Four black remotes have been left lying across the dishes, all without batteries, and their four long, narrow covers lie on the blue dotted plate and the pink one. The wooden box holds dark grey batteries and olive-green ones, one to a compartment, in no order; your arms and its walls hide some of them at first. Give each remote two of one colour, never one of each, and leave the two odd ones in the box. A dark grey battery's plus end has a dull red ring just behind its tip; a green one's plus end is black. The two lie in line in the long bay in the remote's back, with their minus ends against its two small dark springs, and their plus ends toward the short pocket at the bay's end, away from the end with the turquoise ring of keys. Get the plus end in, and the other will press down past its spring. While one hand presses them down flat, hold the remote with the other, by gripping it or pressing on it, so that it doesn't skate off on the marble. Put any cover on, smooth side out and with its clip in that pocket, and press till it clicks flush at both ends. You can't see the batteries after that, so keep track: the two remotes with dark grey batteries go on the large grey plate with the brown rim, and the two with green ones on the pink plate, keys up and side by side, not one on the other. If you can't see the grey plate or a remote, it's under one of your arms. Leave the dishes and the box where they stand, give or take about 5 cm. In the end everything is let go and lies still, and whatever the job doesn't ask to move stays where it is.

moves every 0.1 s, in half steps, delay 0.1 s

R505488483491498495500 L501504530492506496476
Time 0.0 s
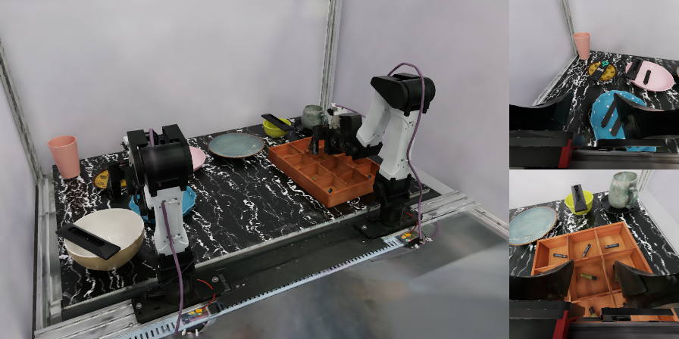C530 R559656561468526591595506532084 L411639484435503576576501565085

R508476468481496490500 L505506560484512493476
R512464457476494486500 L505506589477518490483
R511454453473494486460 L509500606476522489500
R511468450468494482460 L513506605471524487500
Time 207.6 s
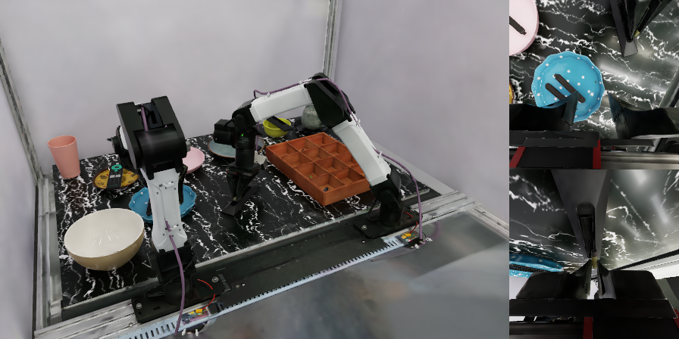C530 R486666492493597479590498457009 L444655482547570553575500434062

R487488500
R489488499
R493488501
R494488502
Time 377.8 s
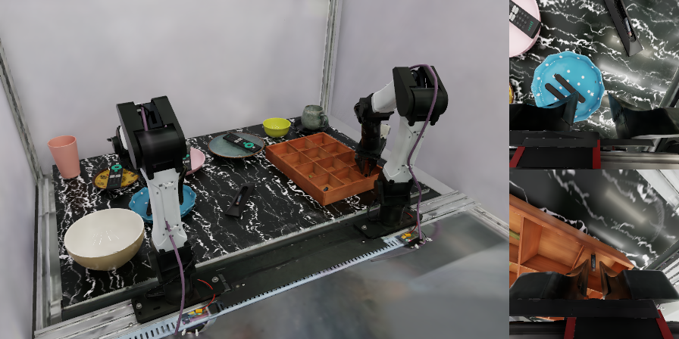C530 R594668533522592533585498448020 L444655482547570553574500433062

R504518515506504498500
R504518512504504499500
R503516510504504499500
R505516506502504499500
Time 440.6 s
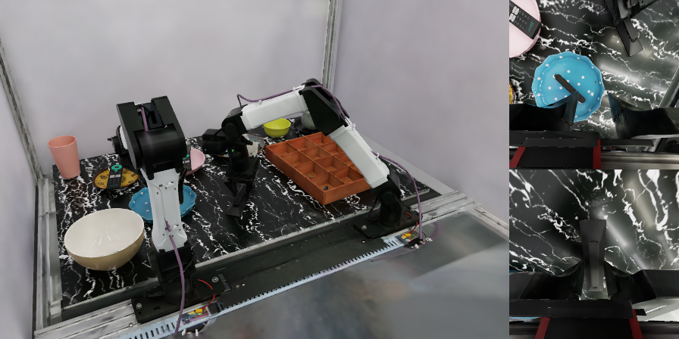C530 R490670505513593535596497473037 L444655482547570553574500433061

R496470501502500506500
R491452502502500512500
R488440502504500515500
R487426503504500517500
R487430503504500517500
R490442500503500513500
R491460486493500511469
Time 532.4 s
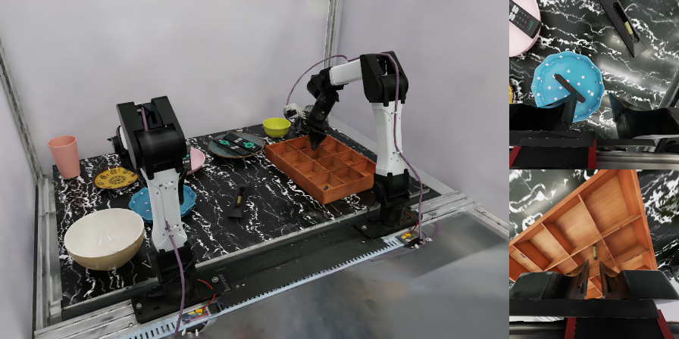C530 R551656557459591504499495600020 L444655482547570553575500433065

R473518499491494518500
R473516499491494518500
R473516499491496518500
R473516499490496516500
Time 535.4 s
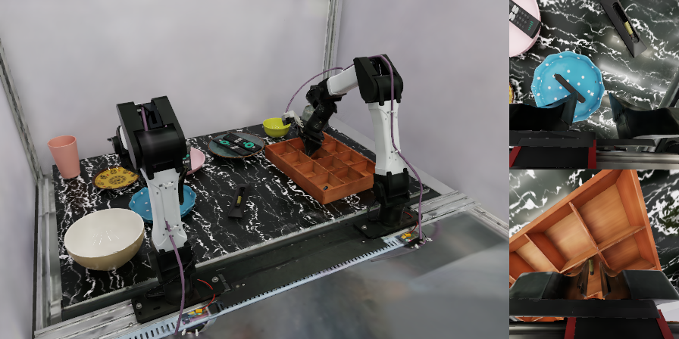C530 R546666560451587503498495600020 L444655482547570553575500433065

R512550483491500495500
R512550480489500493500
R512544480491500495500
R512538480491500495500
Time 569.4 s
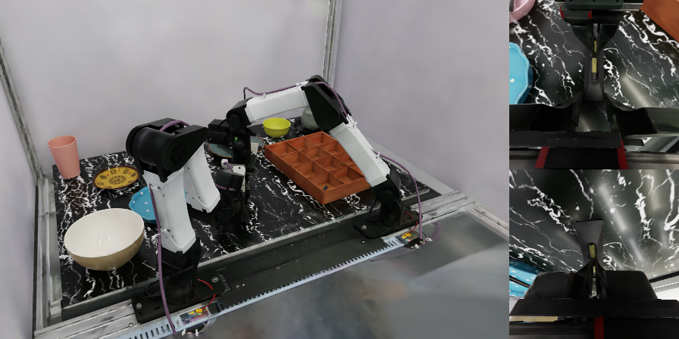C530 R490669503505599511598497482003 L486670481511546588599500488044

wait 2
R498486504501502504500
R495472507502502509500
R495472507502502509500
R497474505502502509500
R495474504503502507500
R495474504503502507500
R495476504502502506500
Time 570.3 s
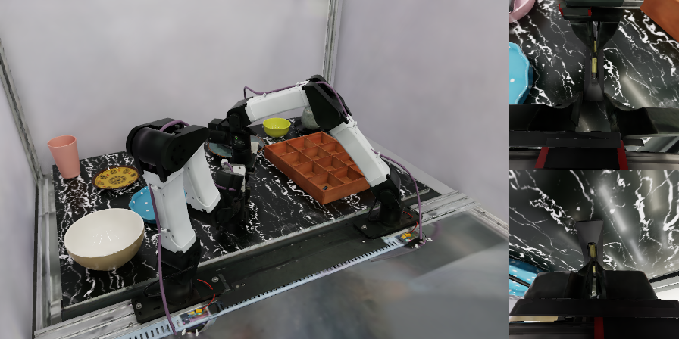C530 R490668504505599512598498482003 L486670481511546588599500488044

R497478505501502507500
R498480504502502506500
R497484500
R500496500
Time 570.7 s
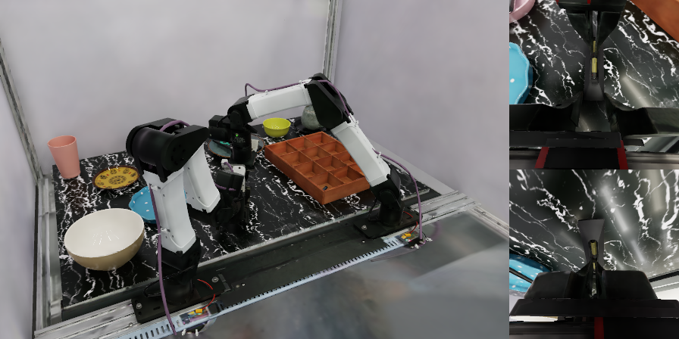C530 R489664504501599513598501482003 L486670481511546588599500488044

R502508499
R503512500
R502512499
R502512499
R502512499
R503512500
R503512500
R504512499
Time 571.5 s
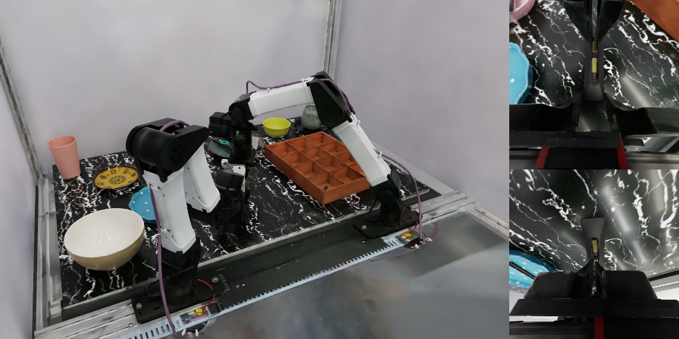C530 R489664504501599513598501481003 L486670481511546588599500488044

R502510499
R502508499
R502506499
R500506500
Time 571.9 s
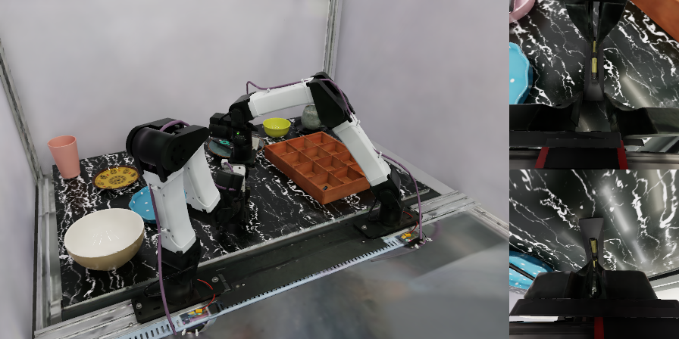C530 R489664504502599513598501481003 L486670481511546588599500488044

R498510491499496498500
R496512485
R494510479499494498500
R495508481499494498500
R494506477499494498500
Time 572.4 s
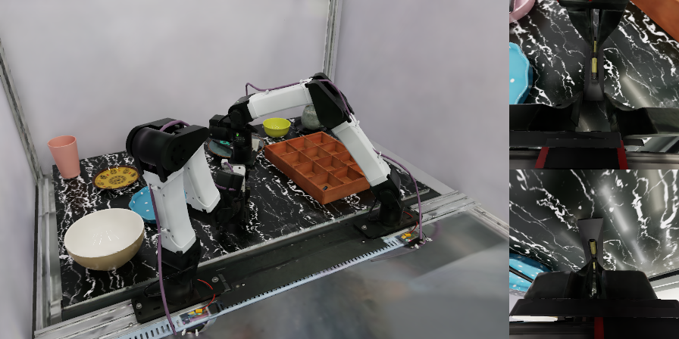C530 R489666503503599513598500482003 L486670481511546588599500488044

R493506475499492498500
R493506475499492498500
R493506475499492498500
R491504479500494500500
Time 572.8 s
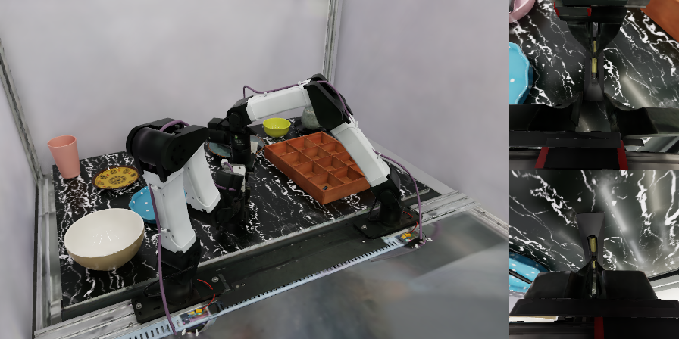C530 R489667500504599512599498484003 L486670481511546588599500488044

R493500485
R492498491
R494498492
R494498492
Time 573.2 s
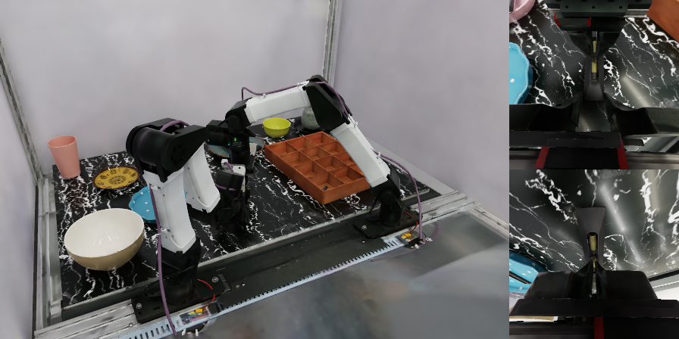C530 R489667499504599512599498485003 L486670481511546588599500488044

R495498494
R495498494
R496498495
R497498497
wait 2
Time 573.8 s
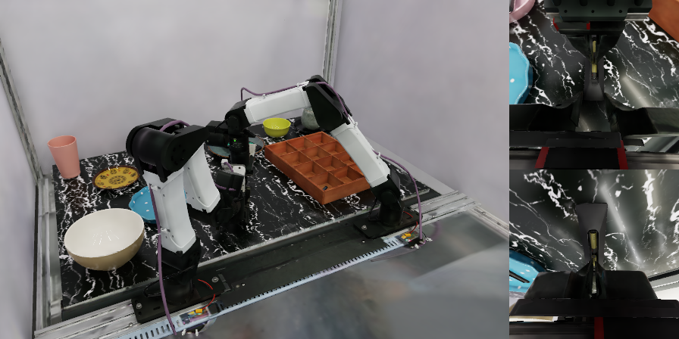C530 R488667499503599513599498486003 L486670481511546588599500488044

hold
R500502500
R499506498499498498500
R502512496
R502518493498498494500
R502518493498498494500
R504518492498498494500
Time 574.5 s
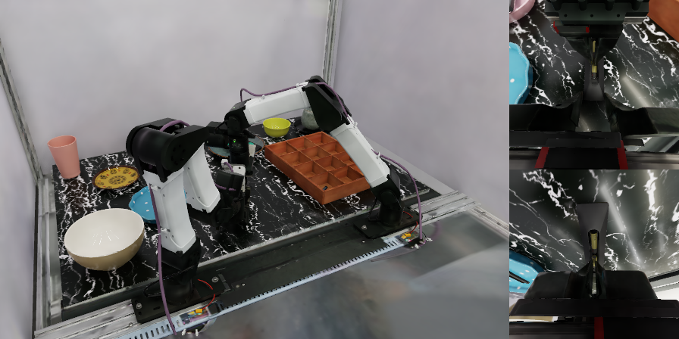C530 R488669498504599512599497486003 L486670481511546588599500488044

R506524495498498494500
R512534493497498490500
R519548492496498485500
R524560491495498481500
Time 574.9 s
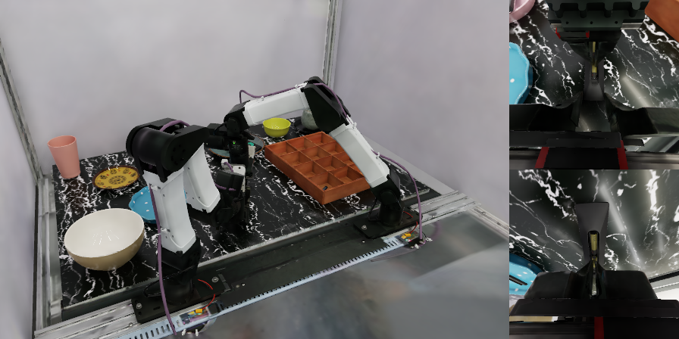C530 R488669498505599512599497486003 L486670481511546588599500488044

R525560490495498481500
R524556491495498484500
R525556490495498484500
R515536493497498490500
R506514495498498494500
R508516494498498494500
R506516495498498494500
R506516495
R506516495
R506516495
R506516495
R506516495
R506516495
R506516495
R506516495
R506516495
R506516495
R506516495
R503510497497500497500
R499502498498500501500
R497490500
R497476500
R494448499
R493418501
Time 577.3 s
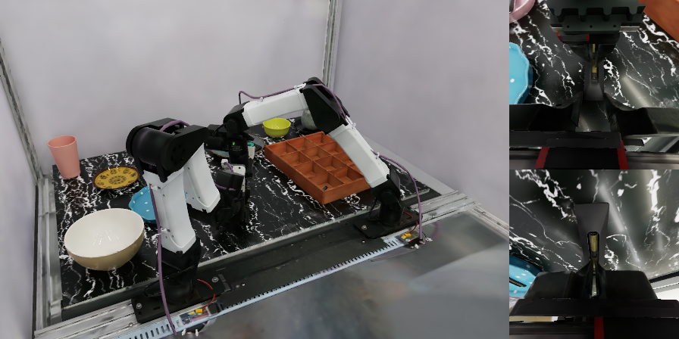C530 R488669498505599512599497486003 L486670481511546588599500488044

R496410508499498511537 L500500500500500500519
R507420515497496518537 L500500500500500500519
R522442521496492529527 L500500500500500500517
R514438527495490545500
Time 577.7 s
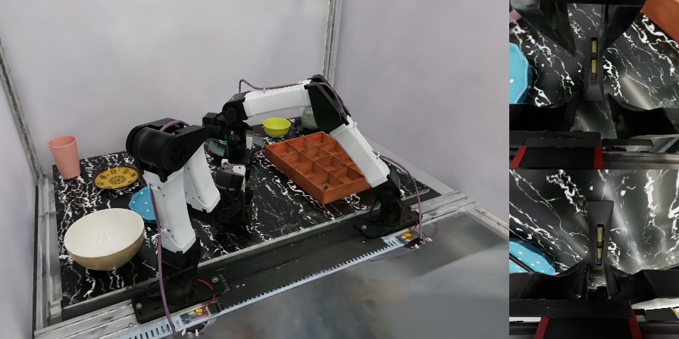C530 R488661499501599512599500488039 L487670481511546588599500487061

R501434536497490559500
R479432540500488570500
R469440538501484571500
R467444535501482571500
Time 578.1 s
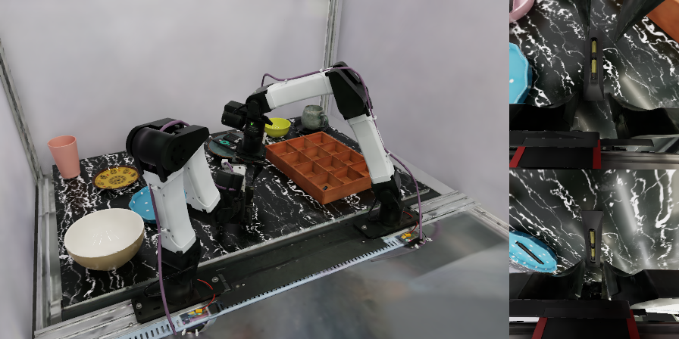C530 R492656504480597510597522488039 L487670481511546588599500487061

R467444535501482571500 L500486503
R468438536502482573500 L501472504
R468432536505482576500 L501444507
R466426538506480577500 L504416512
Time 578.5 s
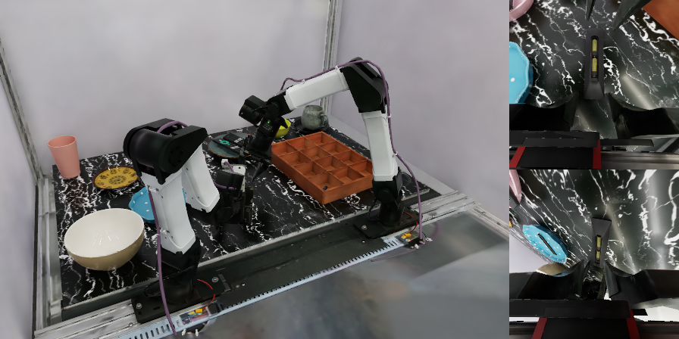C530 R493655509456589508589545490039 L486669480511549587599501487061

R467426535506480575500 L485404520494498499500
R467422532508480573500 L458414518480494501500
R470426524509482562500 L446450510473494504500
R474426519509482559500 L433486500462496507469
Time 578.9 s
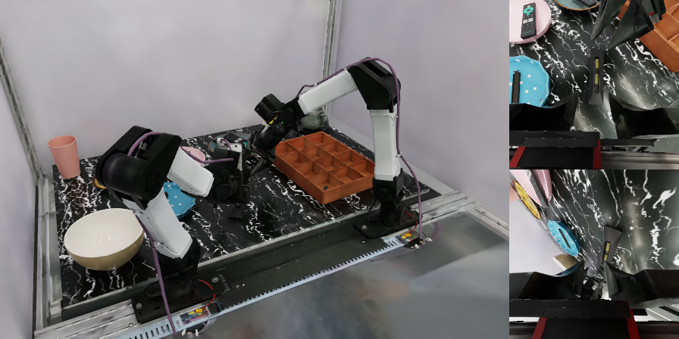C530 R492653513435576505576565492039 L482652486507548587600498493061

R475424520509482559500 L430512493457500507469
R481426521509484559500 L422514496457500504478
R486426524509484559500 L423506506460500502500
R488424523511484558500 L425504509460502502500
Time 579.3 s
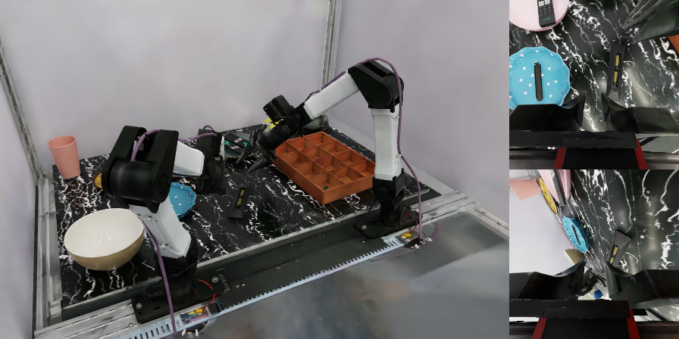C530 R491650516422563503563578494039 L468654486501565576600499499031

R488424520511484558500 L429502508462504500500
R490428519510484556500 L426500511462504500500
R491434518508484558500 L425498509462504500500
R494440518506484555500 L427498508463504499500
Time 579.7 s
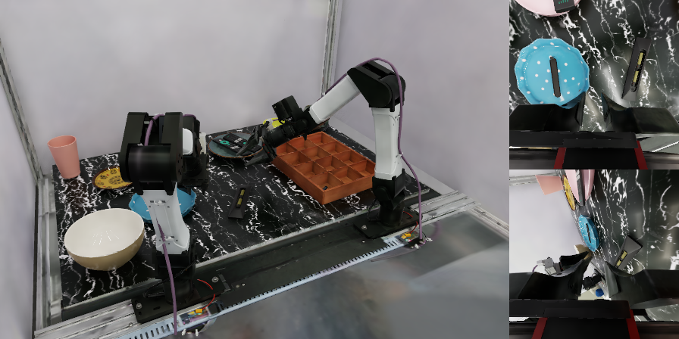C530 R490644521410543502543590497039 L453654489498580560600500504031

R497448518507484553500 L424498508463502499500
R500448516508484551500 L427500505464502501500
R500446513509484549500 L433498503466502499500
R502448509508486542500 L449498500473504499500
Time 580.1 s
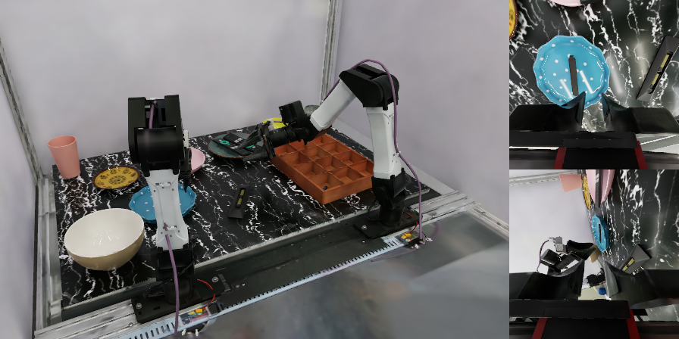C530 R489642524404526500526596497039 L441655492496589545600501507031

R504450505510486538500 L463506496476504499500
R507454502509488534500 L472512497480504498500
R510458502510488531500 L476514499483502498500
R510466502509490526500 L476512502486500499500
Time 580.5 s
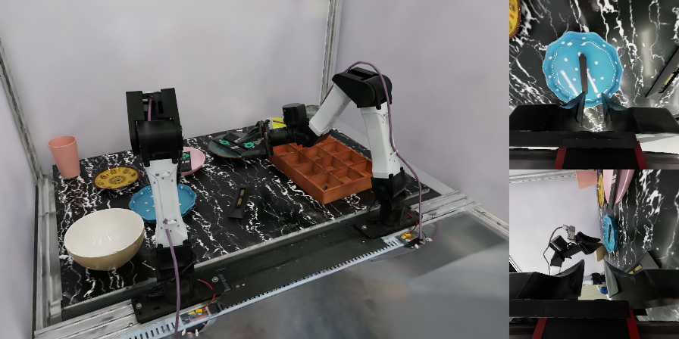C530 R489639525401516498516599498039 L437657492497593536600501506031

R513470503509490524500 L477506503490500500500
R511470501508490522500 L479502506493500501500
R513472500509490521500 L477502506493500501500
R511474501508492519500 L477504506491500502500
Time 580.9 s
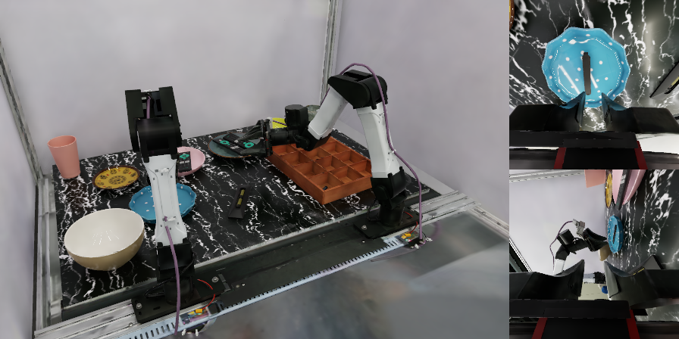C530 R489637526400509496509600497039 L435659492497595531600501507031

R511474501509492518500 L477504506493500503500
R510476500510494515500 L483500504
R512478498510494512500 L486496501
R512478498509494511500 L487494503
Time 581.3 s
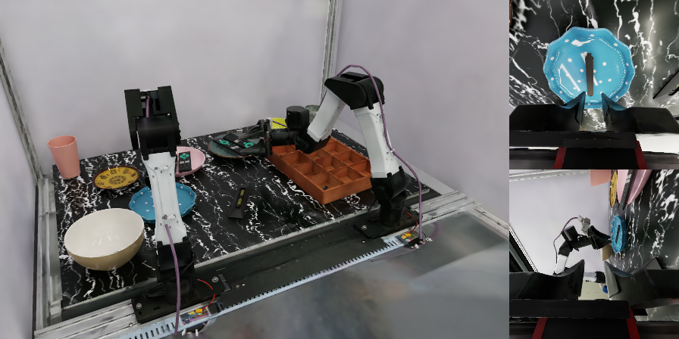C530 R489636527400505496505600497039 L434660492497596528600501507031

R512482498510494510500 L488492504
R512484498509494508500 L488492504
R510488500508496507500 L488492507
R506494498505496503500 L489494506
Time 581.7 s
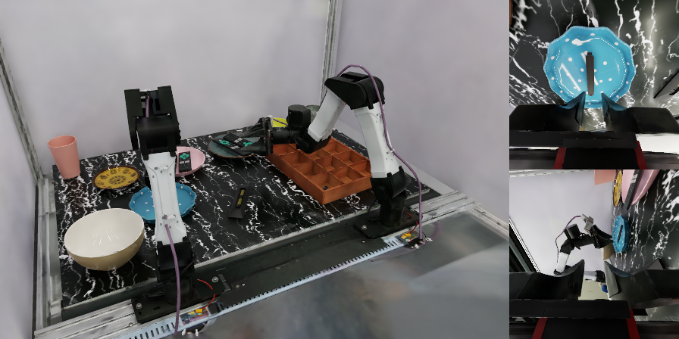C530 R490634527400501494501600501039 L433660492497596528600502507031

R502498496 L494498502
hold
hold
hold
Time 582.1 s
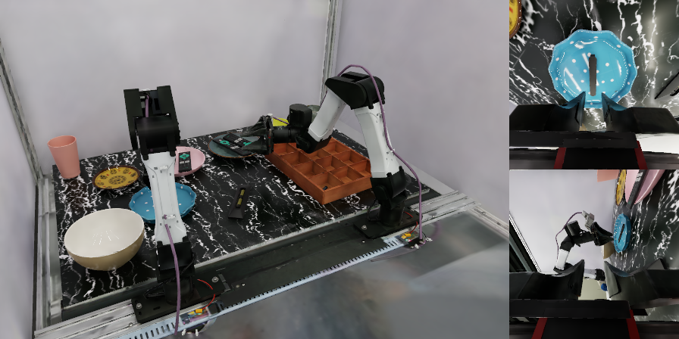C530 R490634526400500493500600502039 L432659493496596528600502507031

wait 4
L496516498
L492530499
L492542499
L494548499
L500540500
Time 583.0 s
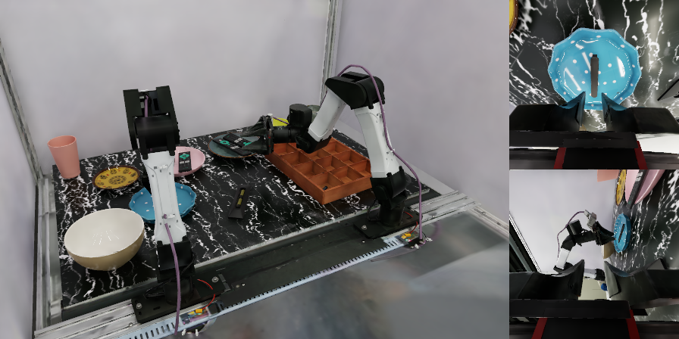C530 R490634526400500493500600502039 L431664492496596526600502507031

L501532504
L501526507
L499526506
L500528503
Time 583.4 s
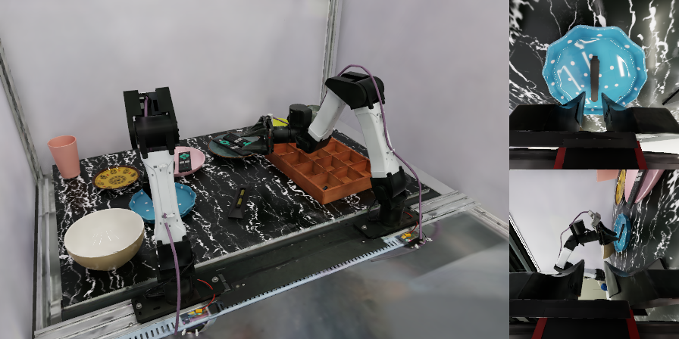C530 R490634526400501493501600501039 L431666492496596527600502507031

L501528502
L502526499
L503522497502500499500
L503516497
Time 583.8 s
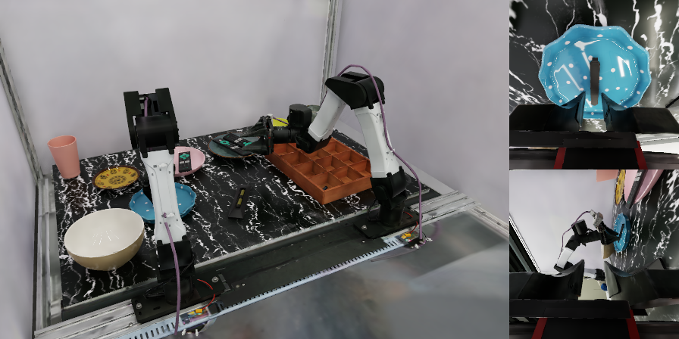C530 R490634526400501493501600501039 L431669492496596527600502507031

L502514499
L503512497
L503512497
L503512497
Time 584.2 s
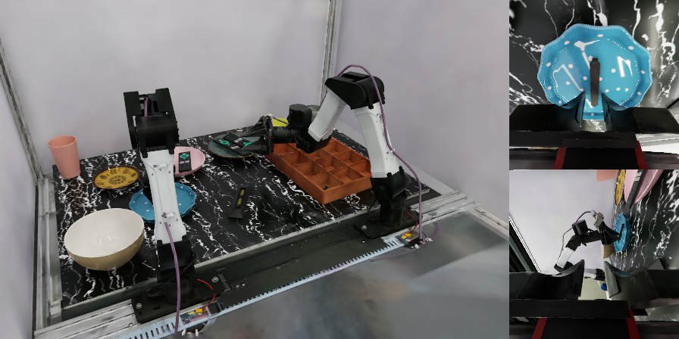C530 R490634526400501493501600501039 L431669492496596527600502507031

L503510497
L503508497
L502506499
L502506499
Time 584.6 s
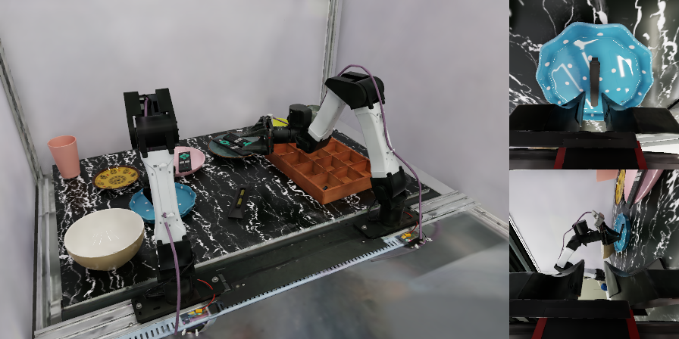C530 R490634526400501493501600501039 L431670492496596527600502507031

L503506500
L502506499
L502506499
L502506499
L502506499
L502506499
L502506499
L502506499
L502504499
L500502500
L500502500500500500476
L500502500500500500476
L499502498500500500483
L499502498498500501491
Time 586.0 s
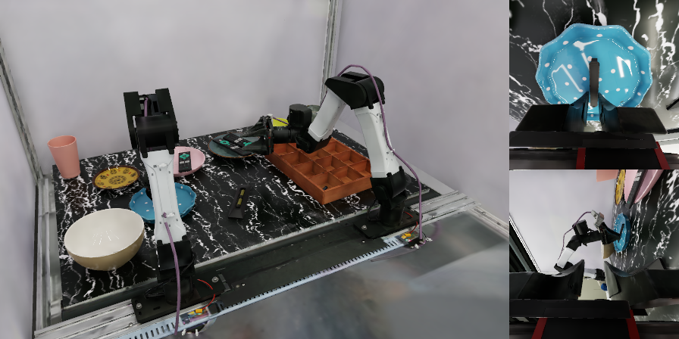C530 R490634526400501493501600501039 L431670492497596528600502507016

L499502498498500501491
L499502498498500501491
L497488500
L498474501
L498446504
L497416505
L498396507
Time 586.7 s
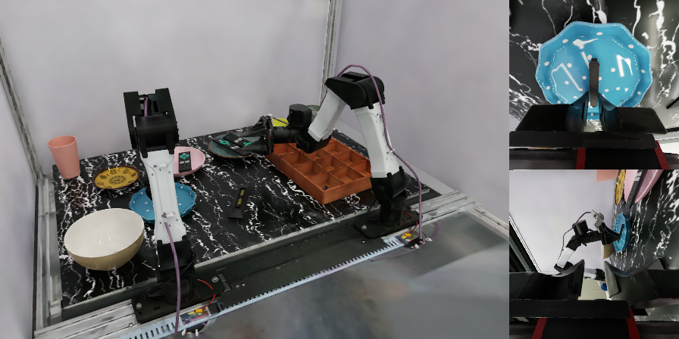C530 R490634526400501493501600501039 L431666492497597526600502507016

L498386504
L518394500504498489490
L537398504508496478490
L556414511512492464490
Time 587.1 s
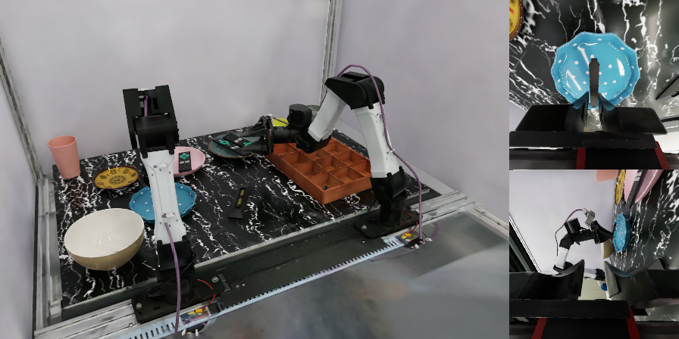C530 R490634526400501493501600501039 L431658494498597526600500507016

L568426517516490453490
L575434519517488445490
L577434525520488442490
L578432532522486441490
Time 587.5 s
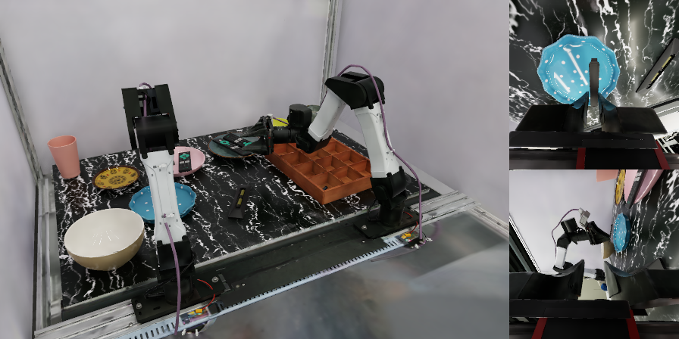C530 R490634526400501493501600501039 L438654495516594530597480511016

L581432537523488440490
L581432540523488440490
L580434541525488439490
L580438538524488437490
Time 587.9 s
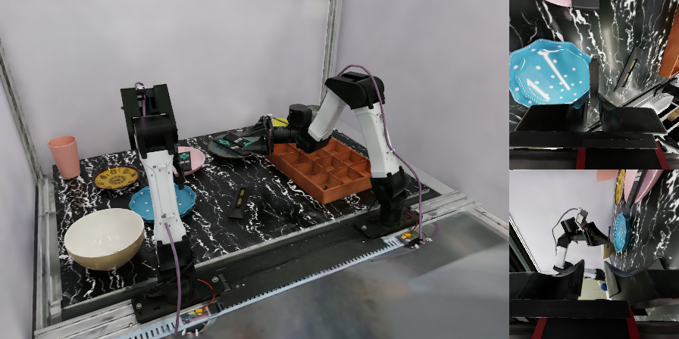C530 R490634526400501493501600501039 L448650500536585538589456514016

L582442534521488437490
L580438535524488437490
L578434539525488439490
L580428541526490437490
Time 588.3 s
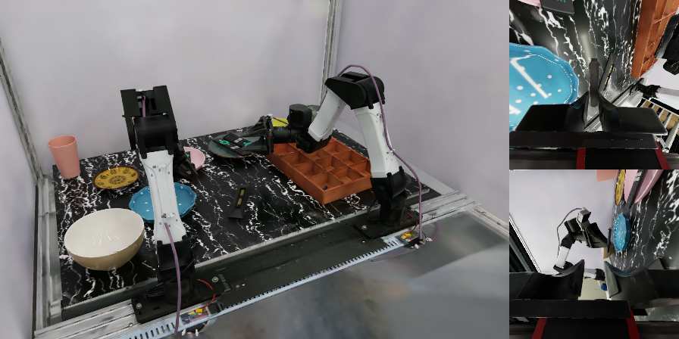C530 R490634526400501493501600501039 L456650502554572545573434519016

L579420544529492438490
L579412544532492438490
L582410541533494439490
L582406541533496439490
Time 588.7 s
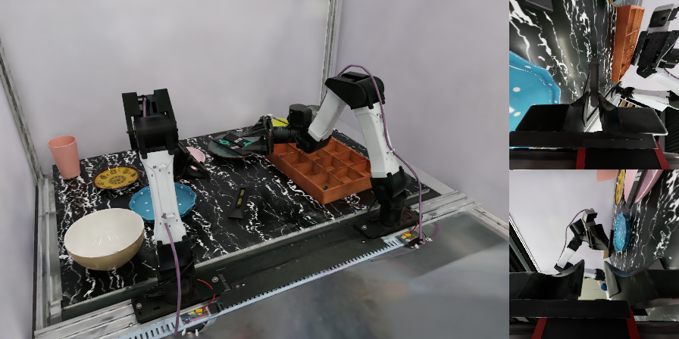C530 R490634526400501493501600501039 L465650506565554554551417521016

L577402544535496441490
L571400543534496444490
L563406539534498449490
L553416534529500456490
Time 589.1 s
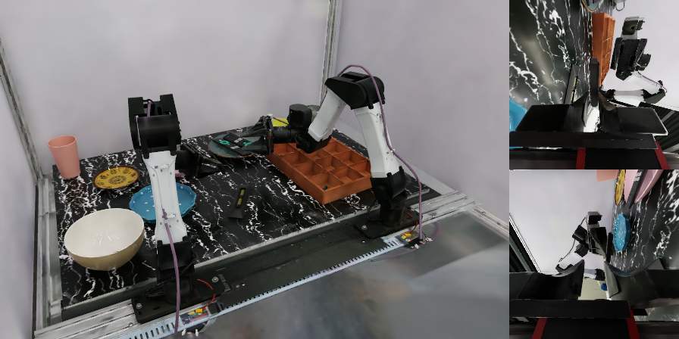C530 R490634526400501493501600501039 L475644512571529564526404514016

L537434524522504467490
L533442515519504472490
L530446509517504476490
L533454506516504479490
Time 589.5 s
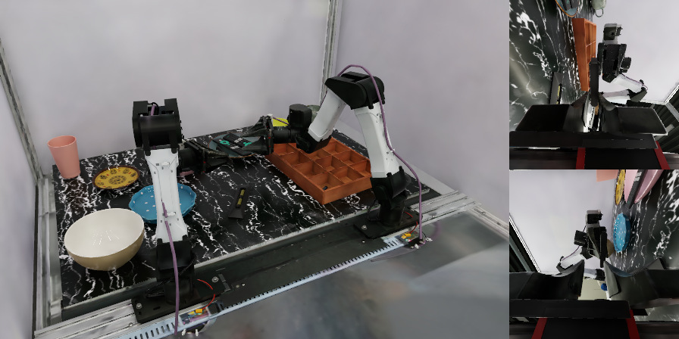C530 R490634526400501493501600501039 L477640514573517567514401509016

L535462508512504480490
L530464509513502481490
L529464510513500481490
L523466510511500486490
